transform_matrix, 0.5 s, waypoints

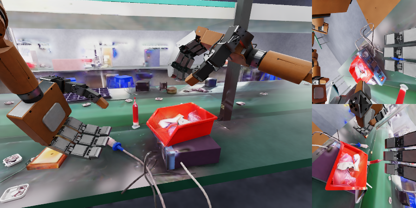R 515 -93 279, -23 47 -85, -97 -3 24, 69, tips -134 -46 136, -172 -125 131, -147 -153 129, -123 -179 116. L 477 162 173, -2 -100 -2, -30 2 -95, 69, tips -132 55 133, -162 133 128, -137 160 128, -111 185 116. Base. Camera 72 1 364, 94 0 -35, 0 -100 0
right matrix: -0.091 -0.970 -0.226 0.515 -0.880 -0.028 0.474 -0.093 -0.466 0.242 -0.851 0.279; gripper: 0.069; thumb: -0.134 -0.046 0.136; index: -0.172 -0.125 0.131; middle: -0.147 -0.153 0.129; ring: -0.123 -0.179 0.116
left matrix: -0.955 -0.296 -0.019 0.477 0.013 0.021 -1.000 0.162 0.296 -0.955 -0.016 0.173; gripper: 0.069; thumb: -0.132 0.055 0.133; index: -0.162 0.133 0.128; middle: -0.137 0.160 0.128; ring: -0.111 0.185 0.116
base: 0.000 0.000 0.000

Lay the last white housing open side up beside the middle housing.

right matrix: -0.092 -0.970 -0.225 0.515 -0.880 -0.027 0.475 -0.093 -0.466 0.242 -0.851 0.279; gripper: 0.068; middle: -0.148 -0.153 0.129
left matrix: -0.950 -0.293 0.110 0.460 -0.269 0.584 -0.766 0.294 0.160 -0.757 -0.634 0.183; gripper: 0.068; index: -0.163 0.133 0.128; ring: -0.112 0.185 0.116
